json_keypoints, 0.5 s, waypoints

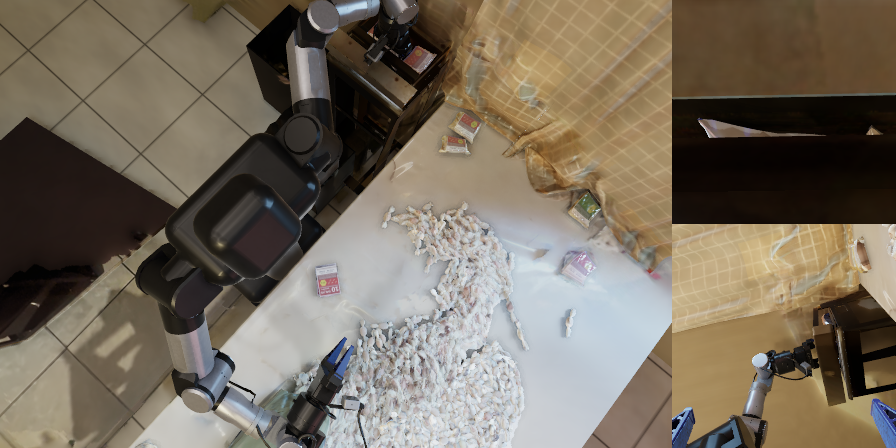R 366 -75 254, -11 99 3, -21 1 -98, 97. L -129 701 164, 0 7 -100, -100 0 0, 68. Camera 287 -33 1411, -13 15 -98, 75 67 0
{"right": {"points": [379.2, -193.9, 250.4, 378.6, -75.1, 311.4, 353.8, -74.3, 196.6]}, "left": {"points": [-129.2, 693.1, 283.7, -173.1, 700.9, 164.0, -85.6, 701.0, 163.9]}}

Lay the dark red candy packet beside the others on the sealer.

{"right": {"points": [378.8, -194.0, 251.2, 378.6, -74.8, 311.9, 354.1, -74.6, 196.0]}, "left": {"points": [-125.2, 694.5, 385.8, -168.6, 702.3, 266.0, -81.3, 702.2, 266.2]}}
